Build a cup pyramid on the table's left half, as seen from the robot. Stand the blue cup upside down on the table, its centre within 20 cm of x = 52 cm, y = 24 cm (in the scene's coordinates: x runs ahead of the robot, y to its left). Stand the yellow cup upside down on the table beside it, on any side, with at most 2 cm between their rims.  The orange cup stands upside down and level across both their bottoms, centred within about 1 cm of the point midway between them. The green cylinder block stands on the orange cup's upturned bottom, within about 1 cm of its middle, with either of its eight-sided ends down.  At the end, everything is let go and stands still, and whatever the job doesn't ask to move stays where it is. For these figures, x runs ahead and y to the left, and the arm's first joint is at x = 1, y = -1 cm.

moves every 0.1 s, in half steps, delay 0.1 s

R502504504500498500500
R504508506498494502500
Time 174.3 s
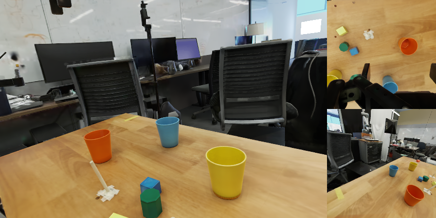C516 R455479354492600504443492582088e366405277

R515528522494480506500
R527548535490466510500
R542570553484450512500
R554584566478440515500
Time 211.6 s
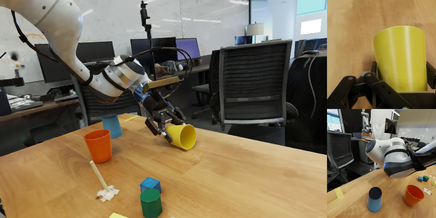C516 R509568393549567444424500434069e414458349

R474436513516496516490
R456440517527492527490
R433458526539488543490
R419476530550484553490
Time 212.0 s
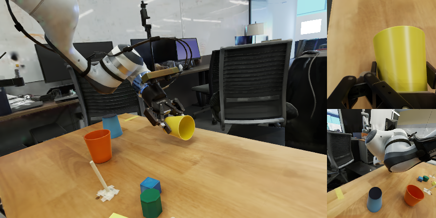C516 R506561397546574450426501433069e414451346

R411484531554482558490
R407488533556480560490
R405486535556480560490
R405484537556480558490
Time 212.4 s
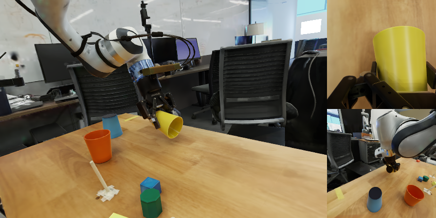C516 R496560403524594474430498428069e418441336

R409482539556480556490
R411482541556482556490
R415480542554482556490
R419480544554482554490
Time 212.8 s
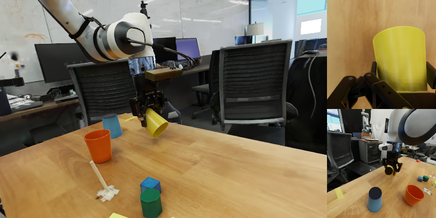C516 R483560409495600499436496423069e423437326

R423478546552482555490
R423482548552482557490
R423484548550484559490
R425486552550484561490
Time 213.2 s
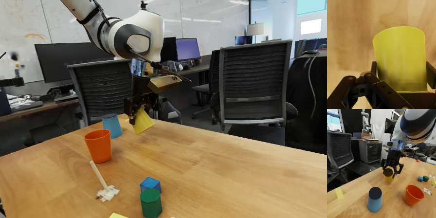C516 R472558414470594517442496418069e429438319

R436484556548486559490
R444482558546486557490
R461490551537490545490
R475498545531492535490
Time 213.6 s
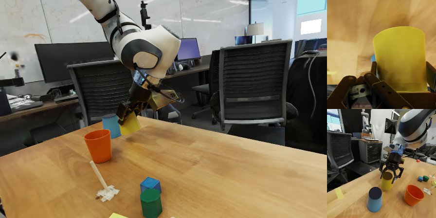C516 R459558420441575530450495414069e438447315

R491514534523496521490
R501526528518498513490
R505526522514500508490
R507524518514500504490
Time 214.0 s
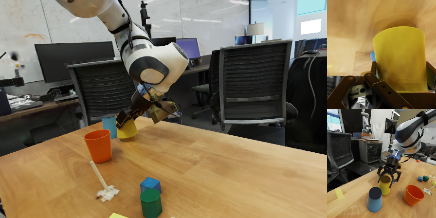C516 R457563422434568533452495413069e442455315

R508512516512500502490
R510504516510500500490
R510498516510500500490
R510498514510500500490
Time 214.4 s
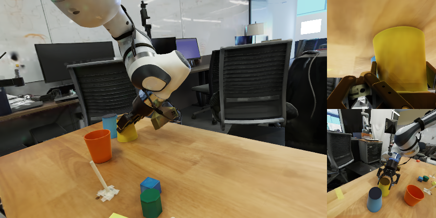C516 R457565422433567534452496412069e444457316

R508498514510500500490
R508498512508500500490
R508498512508500500490
R508498512508502500490
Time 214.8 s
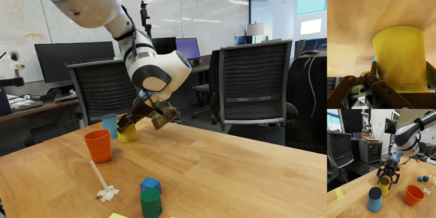C516 R457565423433566534452497412069e444458316

R506498510506502500490
R504498506
R504500502
hold
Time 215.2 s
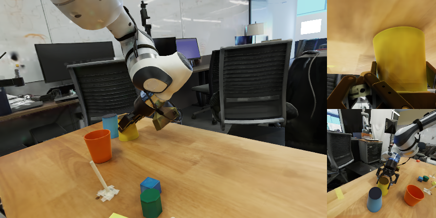C516 R458565424433565536452499412069e444459316

hold
hold
hold
hold
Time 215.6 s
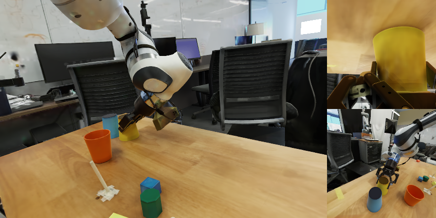C516 R458565424433565537451500413069e444459316

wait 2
R500500498498500498520
R498500498498500498520
R498500498498500498520
R496498496498498500512
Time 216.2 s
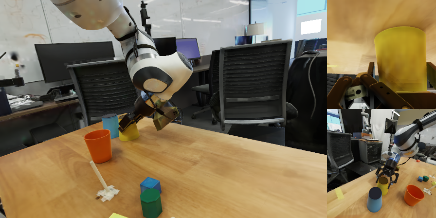C516 R459565425434565537451500413081e444459316

R496498494
R496498494
R496496494
R496496494
R498496494
R498496494
R498496494
R498496496
R498498496
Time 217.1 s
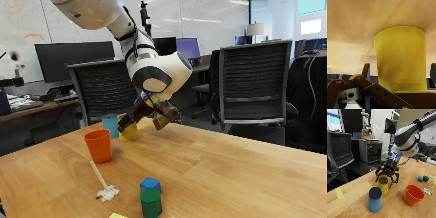C516 R458565424434565537452500413089e444458316

hold
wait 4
R506492498
R512482494
R524462487
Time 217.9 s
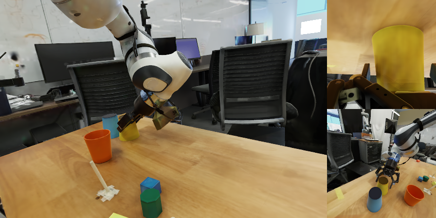C516 R458565424433565536452499412089e444457316

R536444483
R537430473496500492500
R533426467494498484500
R509434458485492470500
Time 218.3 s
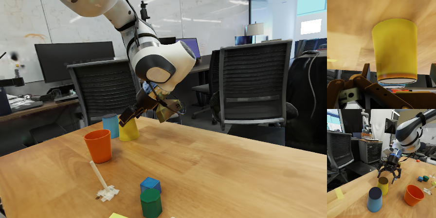C516 R463557421435568535453500412089e441452314

R483446448479486459500
R462458443475482449500
R456466443472482439500
R454470441474482435500
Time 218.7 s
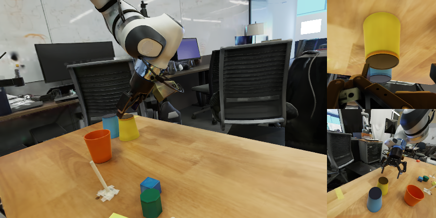C516 R460549414448583520462499408089e433438313

R454470439476482433500
R456468437480482433500
R458468437484482432500
R458466437486482430500
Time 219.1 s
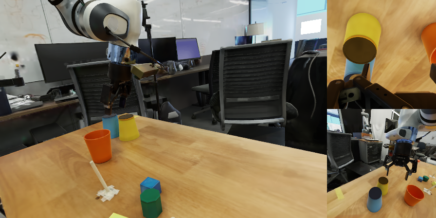C516 R454545406477597504473497404089e416423313

R456466439488482430500
R454472443492480432500
R452478447494480432500
R451500449498480434500
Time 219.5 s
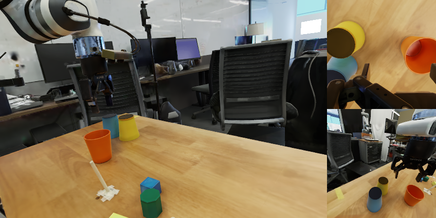C516 R448541397512599494482496402089e399413310

R449520451500478436500
R445536456502478438500
R443542460504476440500
R443536470506478448500
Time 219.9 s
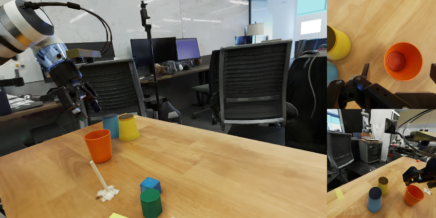C516 R443544387548588493492496400089e389409307

R445526478509480454500
R460512489507486466500
R472502499505490478500
R480498511506494490500
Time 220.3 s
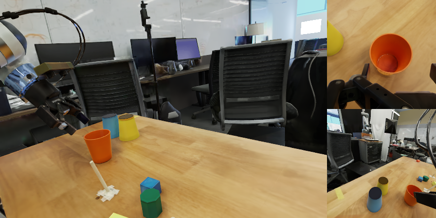C516 R438548382565576498500498400089e386409308

R484496514506496496500
R486498516504496498500
R484500516
R482502517
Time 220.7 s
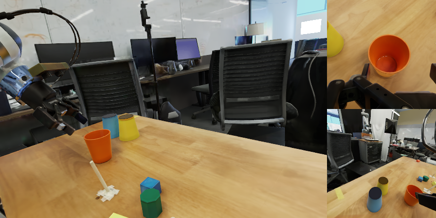C516 R438548382567574499500498400089e385409308

R482502517
R484502514
R490504510
R496504506
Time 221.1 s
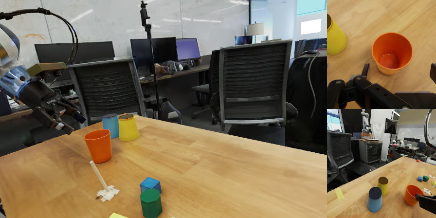C516 R436547384567574501502499400089e385409308

R500504504
R502504502
R502504502
R502504502
R502504502
R502504502
R500504502
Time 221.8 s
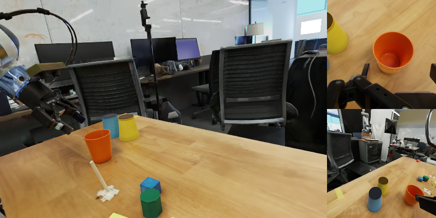C516 R436547384567574501502499400089e385409308

R500502504
R500502504
hold
hold
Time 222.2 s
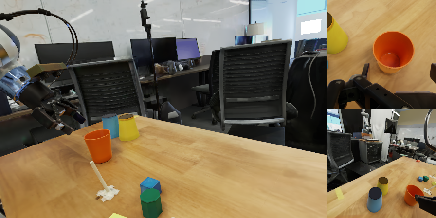C516 R436548384567574501502499400089e386409308

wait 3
R502504502
R506510504
R514520506
R522532505
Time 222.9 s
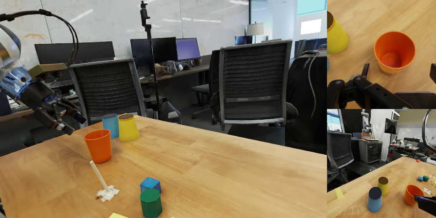C516 R437549385567574501503499400089e387409310

R532542503
R540548503
R544552501
R544554501
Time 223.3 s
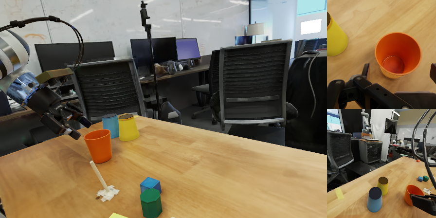C516 R441554385567574502503500400089e392412313

R542552501
R538548503
R530538503
R524528501
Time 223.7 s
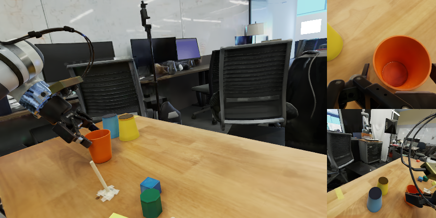C516 R447561385567575502503500400089e399415317

R514516500
R510508500
R506502498
R506500496
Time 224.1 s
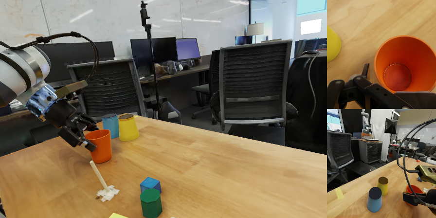C516 R448563386566575502503500400089e401417319

R504500496
R504500494
R504500496
hold
hold
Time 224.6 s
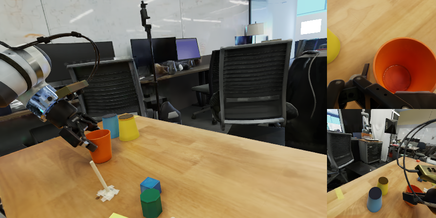C516 R449563385567575501502500400089e401417319

hold
hold
hold
hold
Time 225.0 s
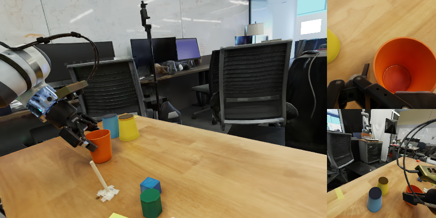C516 R449563385567574501502499400089e401417319

hold
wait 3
R500498498502500500460
R500498498502500500460
R498498498500500500460
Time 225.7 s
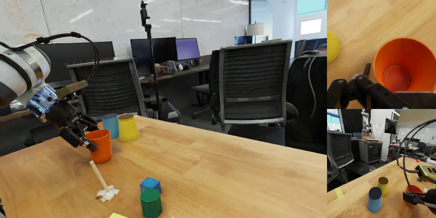C516 R449563385567574501502500400075e401417319

R498498498500500502460
R498488498500500502460
R498480498500500502460
R502460498500502504490
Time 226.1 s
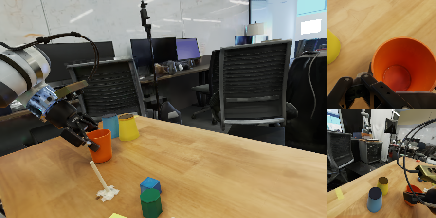C516 R449563385567574501502500400075e401417319

R506442498500504506490
R520440499499510520490
R536444501499514532490
R558462504503522546490
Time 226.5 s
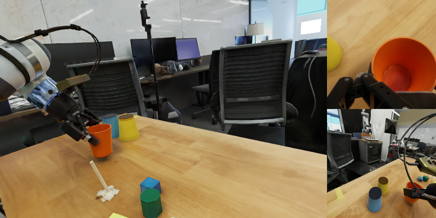C516 R451557385563578497496499400075e400415316

R574480510506526554490
R582496514510528560490
R583508522514528560490
R581516528518528562490
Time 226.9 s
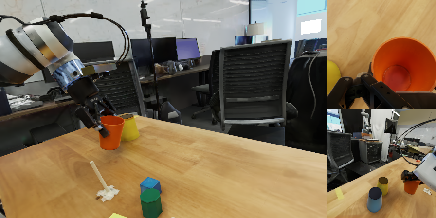C516 R463553384539591490478498402075e404415311

R577522534522528561490
R577522540526528561490
R579520538526528559490
R581518538528528559490
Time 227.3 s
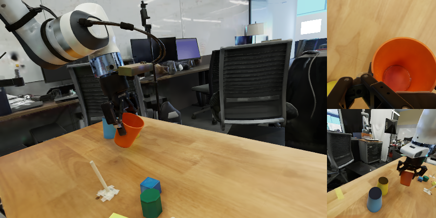C516 R475555385511599495461499408075e416421309

R581514540530528559490
R581512542534528557490
R581510544538530557490
R583510544542530555490
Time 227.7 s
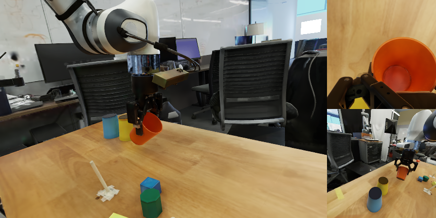C516 R487557387485599508446498416075e429430305

R585508544544530555490
R587504544547530551490
R589502545551530549490
R579508544549528541490
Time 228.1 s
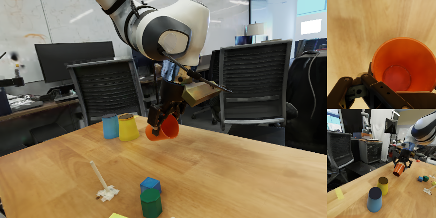C516 R497559388467591526433497425075e440442300

R571512540545524535490
R549526535535514525490
R533534531526506515490
R519532529520502509490
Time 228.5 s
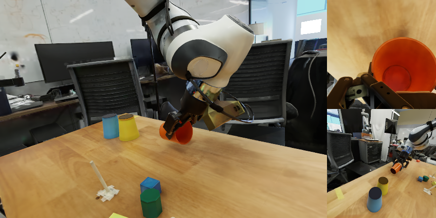C516 R506565391458579544424497435075e449456296

R511526526516500506490
R511512522514498504490
R511502518512498502490
R508500516510498500490
